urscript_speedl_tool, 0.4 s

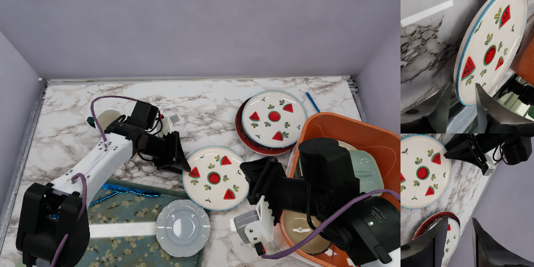R 97 530 171, -74 61 29, -44 -76 48, 31. L -49 733 261, 70 72 3, 72 -70 -2, 32. Camera 772, 0 89 45, 100 0 0

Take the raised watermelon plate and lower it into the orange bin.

speedl(in_tool([0.000, 0.000, 0.000, 0.00, 0.00, 0.00]), a=5) # right
rq_move(165) # right
speedl(in_tool([-0.002, -0.001, 0.000, 0.00, 0.00, 0.00]), a=5) # left
rq_move(166) # left
